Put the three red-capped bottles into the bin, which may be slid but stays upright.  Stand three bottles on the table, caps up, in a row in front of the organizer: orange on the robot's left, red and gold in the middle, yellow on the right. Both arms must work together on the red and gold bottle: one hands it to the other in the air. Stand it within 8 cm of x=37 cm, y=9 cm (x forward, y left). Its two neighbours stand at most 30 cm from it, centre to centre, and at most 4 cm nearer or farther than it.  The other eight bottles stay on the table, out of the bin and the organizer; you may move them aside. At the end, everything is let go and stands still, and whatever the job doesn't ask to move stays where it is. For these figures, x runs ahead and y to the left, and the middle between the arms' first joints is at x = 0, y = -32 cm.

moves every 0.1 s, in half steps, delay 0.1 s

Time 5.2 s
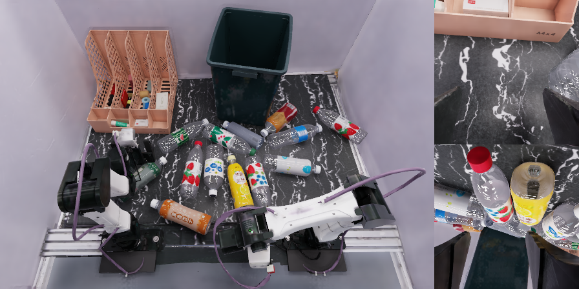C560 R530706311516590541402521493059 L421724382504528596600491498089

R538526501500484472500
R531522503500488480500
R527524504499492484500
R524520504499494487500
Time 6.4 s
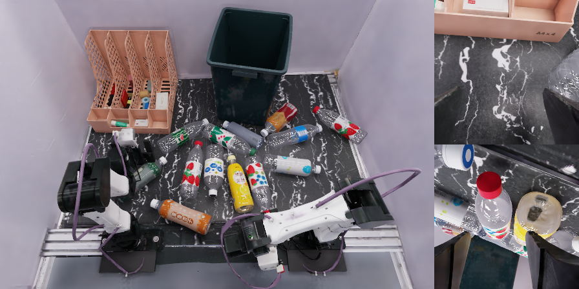C560 R534716311521589542406530483059 L421724382504528596600491498089

R520496506501500490500
R520496506501500490500
R520496506501500490500
R520496506501500490500
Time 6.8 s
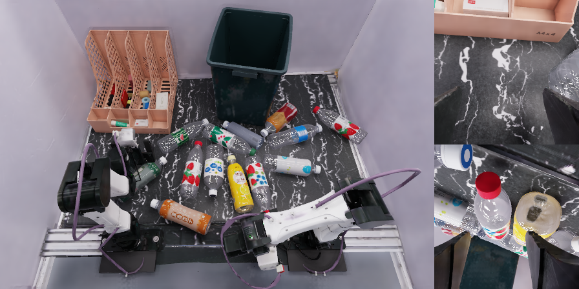C560 R534716312521589541406530483059 L421724382504528596600491498089

R516496504501500493500
R511496503
R507498501
hold
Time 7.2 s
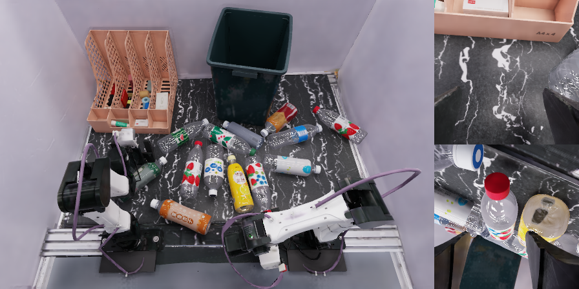C560 R536715312524587542407534483059 L421724382504528596600491498089

hold
hold
hold
hold
hold
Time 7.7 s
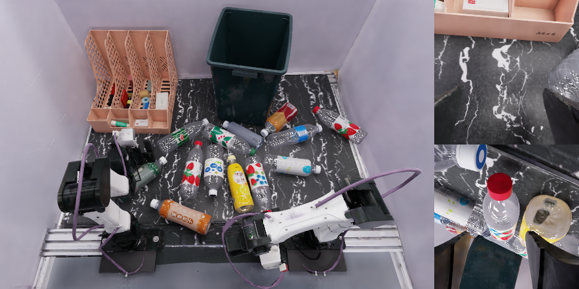C560 R536715312524587542407534483059 L421724382504528596600491498089

hold
hold
hold
R503518506
R509536511
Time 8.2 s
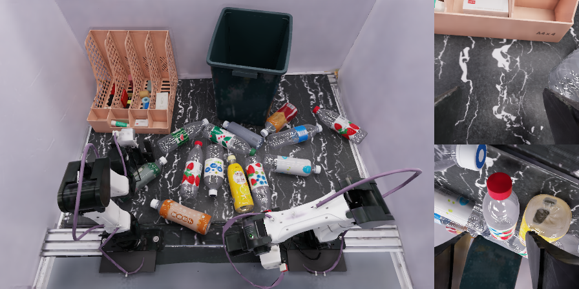C560 R536715312524587542407534483059 L421724382504528596600491498089

R511554514500502500500
R503556514
R492548511500500508500
R487544510500500508500
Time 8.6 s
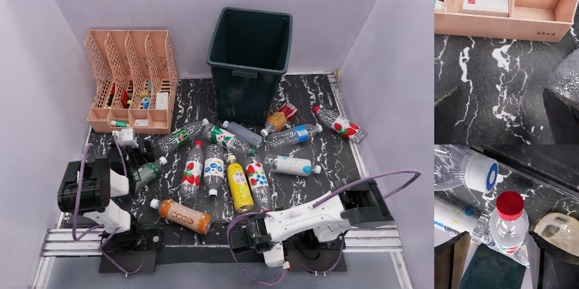C560 R541722314528587541408537485059 L421724382504528596600491498089

R486538509501498507500
R487534507501498507500
R487530507
R487524507
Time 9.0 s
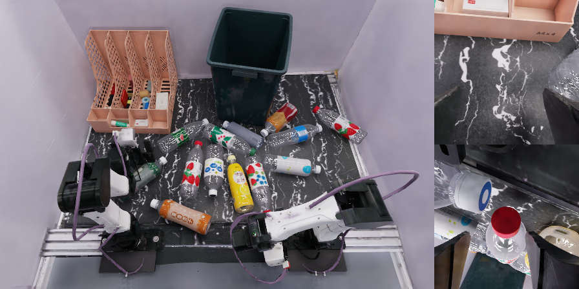C560 R542727315526587541408535484059 L421724382504528596600491498089

R487522507
R490522507
R493524507
R493522507
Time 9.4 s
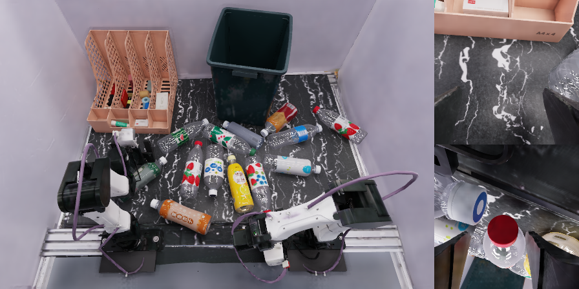C560 R542729316525588541407534484059 L421724382504528596600491498089

R492516506
R489510506
R487508504
R490506504
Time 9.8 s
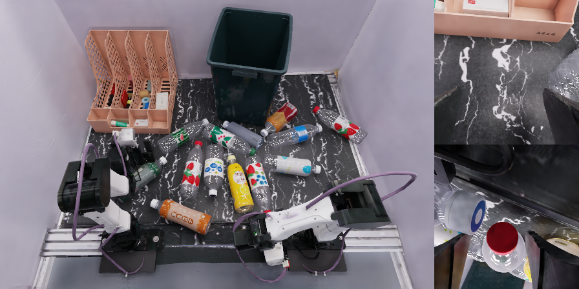C560 R542731316525588541407534484059 L421724382504528596600491498089

R490506504
R492504503
R494502503
R496500501
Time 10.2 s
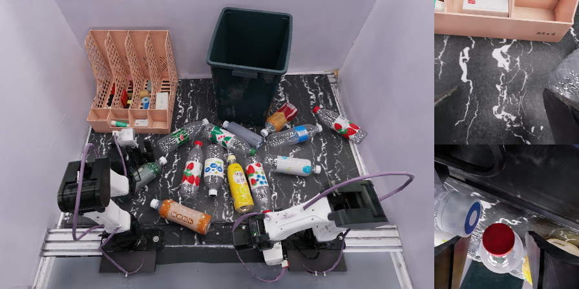C560 R542732316525588541407534484059 L421724382504528596600491498089

hold
hold
hold
R500500500500500500460
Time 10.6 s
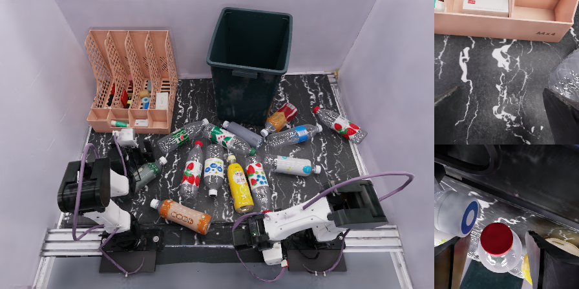C560 R541732317524588542407533484059 L421724382504528596600491498089

R500500500500500500460
R500500500500500500460
R500500500500500500471
R500500500500500500471
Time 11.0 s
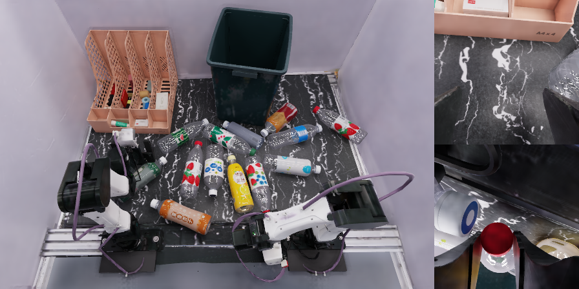C560 R541732317524588542407533484030 L421724382504528596600491498089

R500500500500500500471
R497486497
R496472496
R490442493
R486412489
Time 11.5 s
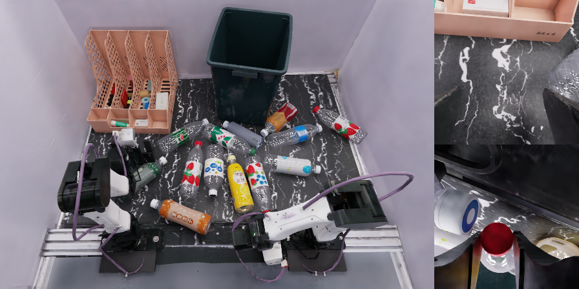C560 R541730317525587542407534484030 L421724382504528596600491498089

R487400487
R499400487
R513432490500502492490
R521458493500502492490
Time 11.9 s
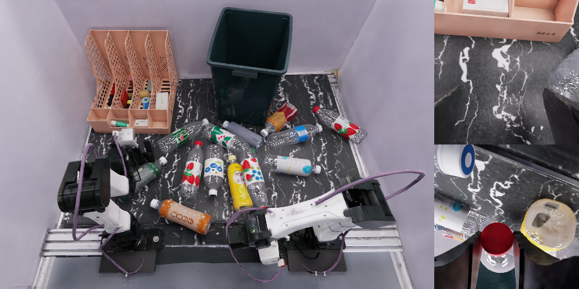C560 R536717316521588542406531483030 L421724382504528596600491498089

R523478494500504492490
R517484494
R510486493
R507488493
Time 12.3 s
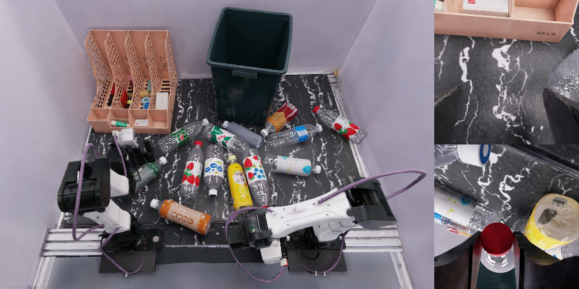C560 R538716316525587543408535484030 L421724382504528596600491498089

R504490493
R501494493
R501496496
hold
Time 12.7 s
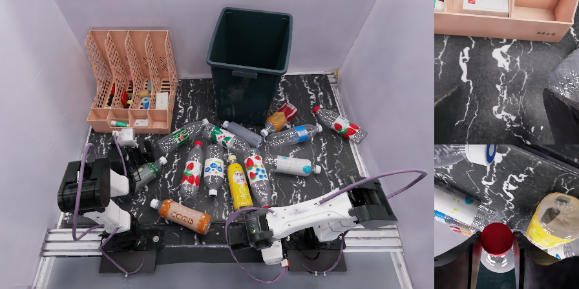C560 R539714315526587542407535485030 L421724382504528596600491498089

hold
hold
hold
hold
R487492510500508511490 L494494500494498492469
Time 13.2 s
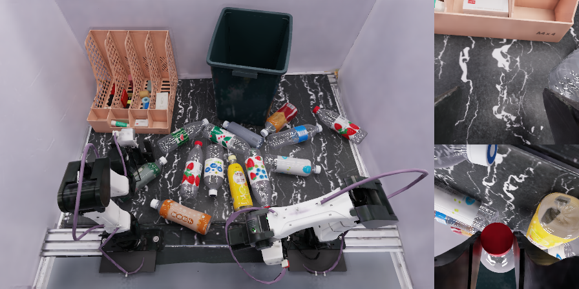C560 R539714315526587542407534485031 L421724382504528596600491498089

R477484520500518520490 L487488501491494483469
R465476533500528531490 L486482500486492477478
R456474541500534537490 L487472504483492475500
R451476544502536538490 L494476503477494472500
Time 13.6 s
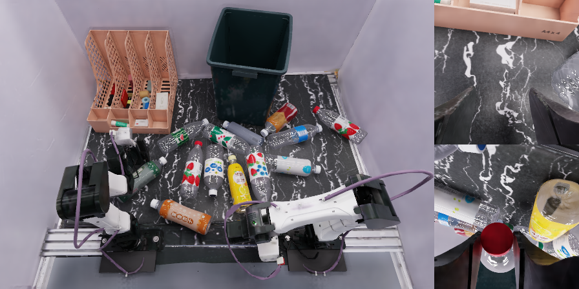C560 R536711318521590539403525495031 L418722382502532595599485503058

R445478544502538541490 L501488496470494470500
R442478544502538541490 L504496490463494469500
R441480545503540542490 L507500484459492468500
R442480547503540542490 L508496480457492469500
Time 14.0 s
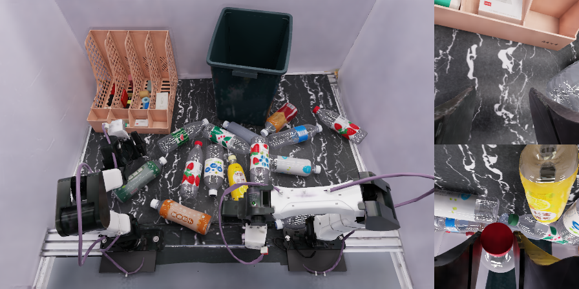C560 R531707324513592536401508514031 L417720383502544590596475510058

R444482551503540542490 L510492479457490469500
R445482555504540544490 L514490472455488469500
R445482558504540544490 L515486467455486469500
R448480561504540547490 L518480462453484470500
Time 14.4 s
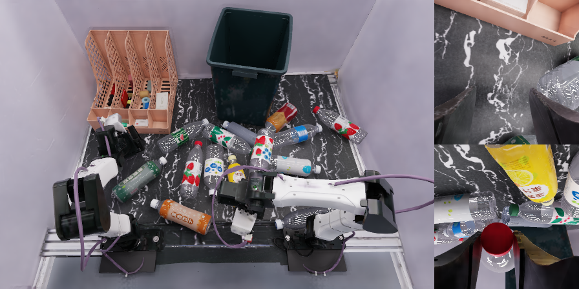C560 R528704330505593536405493531031 L417718382503558581593468519058

R449476565504540547490 L521476456452482472500
R455474571506540548490 L525472449450478473500
R459468575506538551490 L527472442448476476500
R466464579507538552490 L532472433448474479500
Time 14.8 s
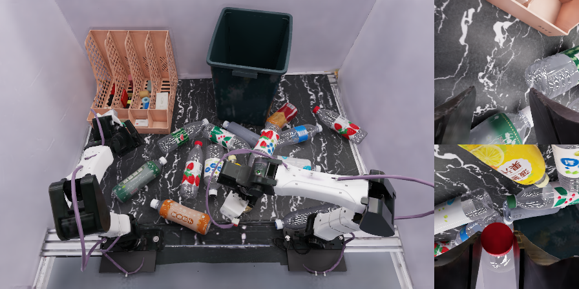C560 R525701338496593537416477549031 L419714379505572569586462534058

R471458584510536555490 L537472426446472480500
R476446589513534558490 L538472414445468485500
R480440591514534559490 L538468405445466485500
R488436592516530558490 L536468395448464487500
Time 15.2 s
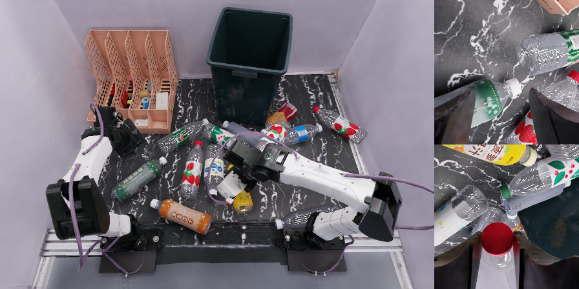C560 R527697349486590540436461566031 L424708371504587550577466554058

R490436592517528557490 L535468388450462490500
R486444576517520548490 L528472404460468494500
R489442574519518547490 L525472404466468497500
R495438574519516547490 L525474404467468499500
